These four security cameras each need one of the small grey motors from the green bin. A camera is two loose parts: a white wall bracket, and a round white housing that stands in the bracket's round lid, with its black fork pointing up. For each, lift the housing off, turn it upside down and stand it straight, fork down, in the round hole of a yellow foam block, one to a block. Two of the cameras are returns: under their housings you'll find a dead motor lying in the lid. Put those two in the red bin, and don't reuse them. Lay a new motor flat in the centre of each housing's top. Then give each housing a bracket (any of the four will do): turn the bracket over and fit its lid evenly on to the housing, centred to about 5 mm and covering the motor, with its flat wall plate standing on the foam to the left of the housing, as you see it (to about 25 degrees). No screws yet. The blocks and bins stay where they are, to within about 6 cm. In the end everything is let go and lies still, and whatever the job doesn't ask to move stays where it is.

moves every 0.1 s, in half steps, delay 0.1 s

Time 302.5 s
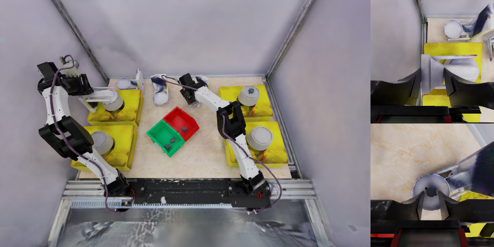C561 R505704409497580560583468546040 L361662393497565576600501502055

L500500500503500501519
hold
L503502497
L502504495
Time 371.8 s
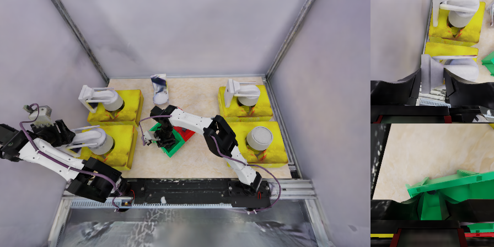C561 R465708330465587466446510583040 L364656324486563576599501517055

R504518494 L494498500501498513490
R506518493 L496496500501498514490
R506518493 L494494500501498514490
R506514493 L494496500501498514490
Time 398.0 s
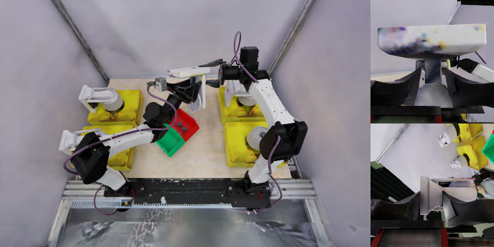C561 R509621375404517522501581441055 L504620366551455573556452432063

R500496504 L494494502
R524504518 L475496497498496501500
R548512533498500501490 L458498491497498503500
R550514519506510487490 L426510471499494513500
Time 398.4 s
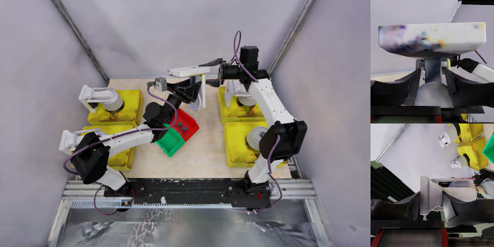C561 R510620376404516521501581442055 L503620366550455574557452433063

R550522502510522472490 L402518453504490522500
R520548464512528450490 L387544448511486534500
R496562437516532433490 L390568451516486545500
R495560418524532419490 L383574488511480545500
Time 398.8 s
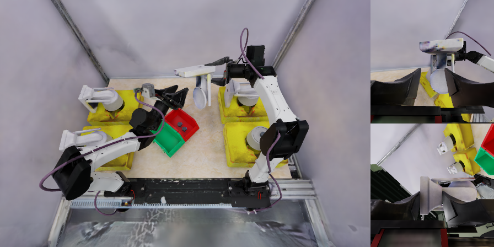C561 R516623378408525529505584445055 L487625361548462579568459439063

R501568411527530412490 L379568520506478541500
R525582421526528408490 L381510563503474514500
R546600432522530405490 L389464588503476492500
R563608436521526401490 L392428597507474474500
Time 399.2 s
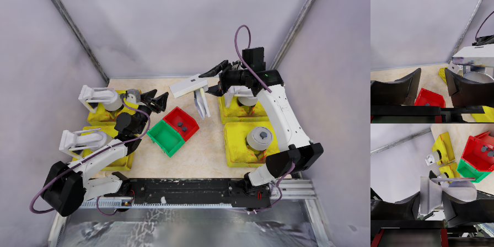C561 R512623363423546544529587460055 L465634367538469587584472453063

R572604432519522398490 L389398600515472462500
R585592427521518397490 L385400589519472460500
R595584425523514396490 L381410580520470460500
R608580425523512396490 L392434565519472467500
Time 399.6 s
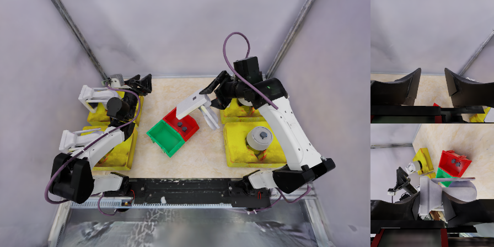C561 R516631351448566554560573468055 L446626385516464592588463470063

R617576425523510396490 L404450551518474469500
R623572430524506393490 L436454523519484477500
R629568434524504393490 L459450506520492481500
R628564443528502396490 L482448492521498487500
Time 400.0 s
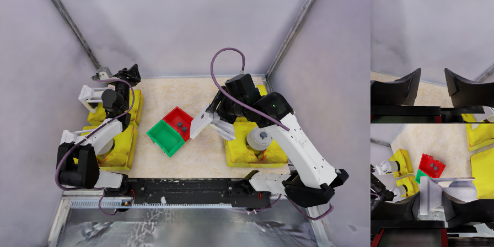C561 R524638336473574561585548479055 L431624394497462593588455484063

R628562449529502400490 L494448490522502489500
R613562466528502413490 L498454490518504491500
R600560482528504424490 L501458491517506493500
R579552503525508445490 L501460493515506494500
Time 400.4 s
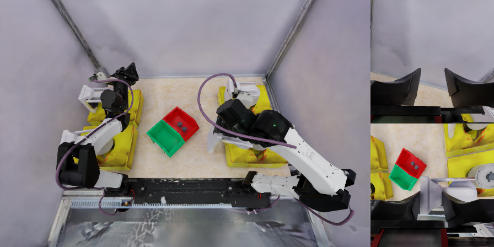C561 R533645325493574567598519490055 L429622394494460591587453485063

R561546517522510459490 L501462493515506494500
R549528521518510469490 L503464492513506495500
R539514523518510476490 L507476495509506496500
R536506520515510479490 L506490498504504499500
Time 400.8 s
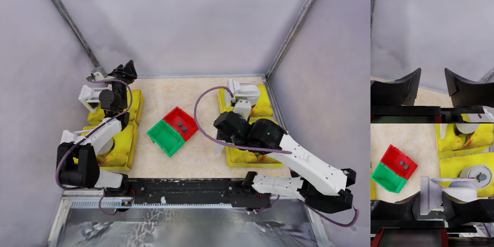C561 R537652324500571570599508491055 L428618393493455589586451482063

R537506517515510477490 L506500500
R538508515513510478490 L504504500
R538508515512510476490 L503506501
R536506514511508478490 L503506501
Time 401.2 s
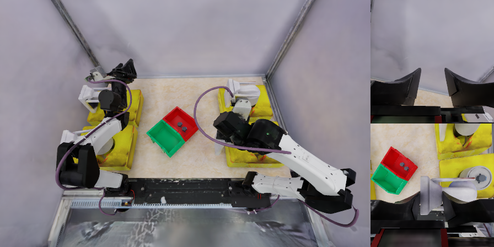C561 R538652325502570571599507490055 L429617392494454588585451480063

R531500513510506483490 L501506502
R525496509510506487490 L501506502
R518494508509504490490 L501506502
R511494506506504493490 L501506502
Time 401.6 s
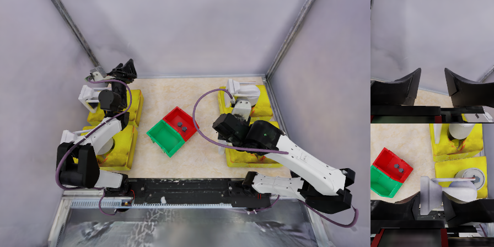C561 R541653326508567573599501489055 L429617392495454588585451480063

R508498503 L501506502
R502500499 L501506502
L501506502
L501506502
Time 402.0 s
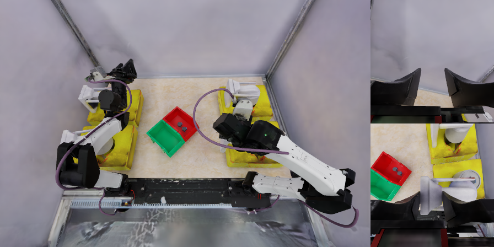C561 R542652327510565575599499487055 L429617393495454588585451480063

L499504503
L498504501
hold
hold
